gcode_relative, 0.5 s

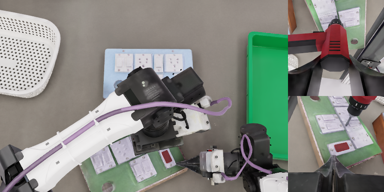R 198 -108 62, 3 98 -20, 96 3 28, 0. L 222 -3 196, 5 -8 -100, -98 -22 -3, 44. Camera -4 0 962, 39 -1 -92, 1 -100 2

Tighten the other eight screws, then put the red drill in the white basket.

T2 G91 G1 X-1.6 Y-1.1 Z0.2 A0.0 B0.0 C0.0 S0.0
